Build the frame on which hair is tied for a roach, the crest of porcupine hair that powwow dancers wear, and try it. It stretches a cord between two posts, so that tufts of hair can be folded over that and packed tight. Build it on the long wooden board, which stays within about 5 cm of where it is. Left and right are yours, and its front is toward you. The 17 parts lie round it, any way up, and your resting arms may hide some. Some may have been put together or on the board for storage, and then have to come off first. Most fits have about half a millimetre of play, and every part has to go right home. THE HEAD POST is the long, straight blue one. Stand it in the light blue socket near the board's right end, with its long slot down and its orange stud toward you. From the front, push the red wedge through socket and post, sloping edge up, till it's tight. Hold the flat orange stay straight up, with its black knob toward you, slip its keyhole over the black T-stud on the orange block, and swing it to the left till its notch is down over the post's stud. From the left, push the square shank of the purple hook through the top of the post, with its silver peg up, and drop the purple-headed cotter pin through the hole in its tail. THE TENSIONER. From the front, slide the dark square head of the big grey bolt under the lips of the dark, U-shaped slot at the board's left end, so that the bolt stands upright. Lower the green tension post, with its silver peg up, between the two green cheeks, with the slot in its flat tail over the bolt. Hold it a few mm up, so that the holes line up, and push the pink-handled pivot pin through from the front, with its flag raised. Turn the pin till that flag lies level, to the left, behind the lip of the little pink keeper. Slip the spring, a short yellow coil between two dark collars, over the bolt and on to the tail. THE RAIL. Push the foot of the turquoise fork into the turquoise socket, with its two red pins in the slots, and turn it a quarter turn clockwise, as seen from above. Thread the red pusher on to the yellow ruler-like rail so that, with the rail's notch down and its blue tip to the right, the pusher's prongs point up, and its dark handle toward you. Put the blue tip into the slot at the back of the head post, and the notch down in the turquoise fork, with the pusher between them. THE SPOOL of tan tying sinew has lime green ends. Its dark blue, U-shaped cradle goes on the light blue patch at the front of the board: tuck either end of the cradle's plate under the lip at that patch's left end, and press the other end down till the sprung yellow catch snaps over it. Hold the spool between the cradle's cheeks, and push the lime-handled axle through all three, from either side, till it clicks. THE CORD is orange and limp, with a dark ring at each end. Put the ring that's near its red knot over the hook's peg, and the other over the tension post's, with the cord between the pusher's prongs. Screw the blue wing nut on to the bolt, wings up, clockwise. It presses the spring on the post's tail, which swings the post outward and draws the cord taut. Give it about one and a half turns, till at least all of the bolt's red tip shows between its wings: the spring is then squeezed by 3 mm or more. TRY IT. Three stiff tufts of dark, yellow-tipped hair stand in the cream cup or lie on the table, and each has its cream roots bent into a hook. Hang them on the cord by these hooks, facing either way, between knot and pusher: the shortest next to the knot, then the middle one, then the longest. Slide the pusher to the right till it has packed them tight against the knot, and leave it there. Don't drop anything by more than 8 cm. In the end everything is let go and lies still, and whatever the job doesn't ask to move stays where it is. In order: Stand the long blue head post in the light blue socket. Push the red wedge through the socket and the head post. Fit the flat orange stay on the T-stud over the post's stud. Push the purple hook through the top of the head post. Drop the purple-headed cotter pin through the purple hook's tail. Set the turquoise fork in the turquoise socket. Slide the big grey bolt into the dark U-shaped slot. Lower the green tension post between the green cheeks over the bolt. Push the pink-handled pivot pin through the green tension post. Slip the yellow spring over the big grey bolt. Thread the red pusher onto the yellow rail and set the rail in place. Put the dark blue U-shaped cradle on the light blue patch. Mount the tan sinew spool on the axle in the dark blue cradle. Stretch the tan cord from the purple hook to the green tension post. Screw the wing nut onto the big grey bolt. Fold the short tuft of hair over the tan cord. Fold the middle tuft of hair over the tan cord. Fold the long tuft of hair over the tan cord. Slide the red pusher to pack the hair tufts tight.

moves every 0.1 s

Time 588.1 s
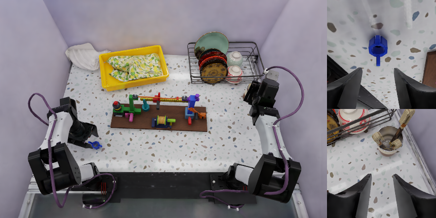C562 R607699376533551579592500462035 L422727331501600498530501595053

L494521508
L494517510504500502500
L495515508504500502500
L495512507503500501500
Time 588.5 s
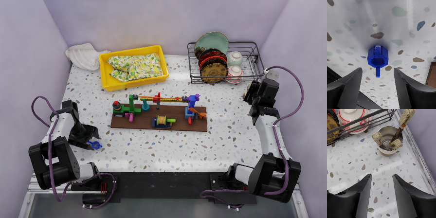C562 R607699376533551579592500462035 L422733331501600497529502596053

L496510506
L496508505502500501500
L498508502
L498508501501501500500
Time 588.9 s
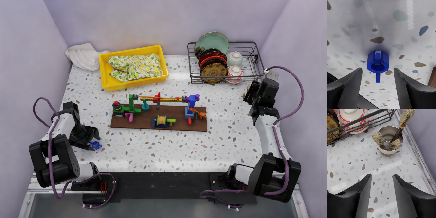C562 R607699376533551579592500462035 L422736331501600497529503596053

L499509500500501500500
L498507502
L498504503
L497502504
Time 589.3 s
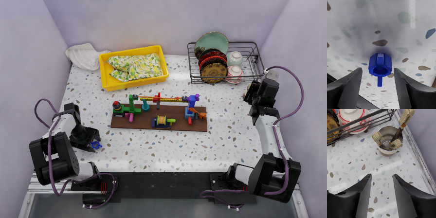C562 R607699376533551579592500462035 L422738330502600495529505596053

L497501504
L497501504
L497500503
L498500503
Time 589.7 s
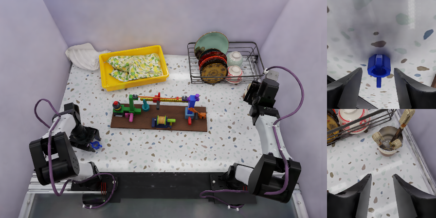C562 R607699376533551579592500462035 L422738330502600496529504596053

L498500502
hold
hold
L500500500500500500467
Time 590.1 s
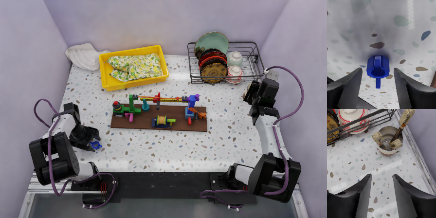C562 R607699376533551579592500462035 L421738331501600497530503596049

L500500500500500500467
L500500500500499500475
L500500500500499500486
L500500499500499500486
L500500499500499500486
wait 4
R493501492498492501500 L503486495497497499490
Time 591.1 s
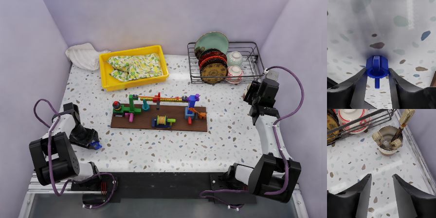C562 R607700376533551579592500462035 L421738331501600497529503596035

R487502484496484502500 L506472491495493499490
R482501478495480502500 L512464502495488499490
R481500476495478502500 L515457519498484501490
R480502479495478502500 L517460531500482502490
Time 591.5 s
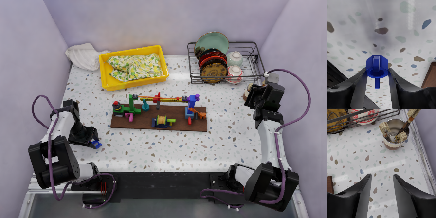C562 R604698371521553582597502475035 L424731331502600494520506598035

R479502476496478502500 L519463533499483501490
R479500474498478502500 L519465531498483500490
R479497472499478502500 L518466530497484500490
R477494472502478502500 L519464531498485500490
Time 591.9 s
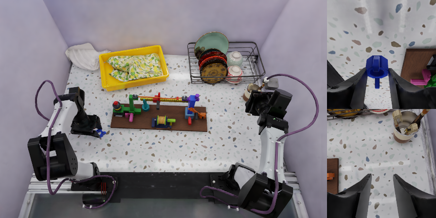C562 R600697363506554584600503491035 L429722341501600494508506600035

R475493473503477503500 L519462531498485500490
R473495473503478503500 L518463529498486500490
R471493474504478503500 L518463529499486500490
R469493474505478503500 L518463528498485500490
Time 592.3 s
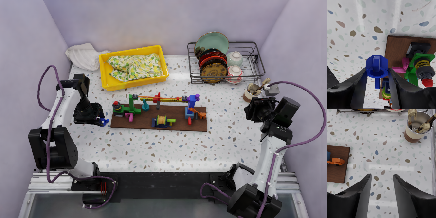C562 R595693355492550586600505507035 L433712351500600495496505600035

R469493474506479504500 L518464528498485500490
R469492475507480504500 L518466532499485500490
R469492476508480504500 L518469533500484500490
R468491477508480504500 L518471535501484500490
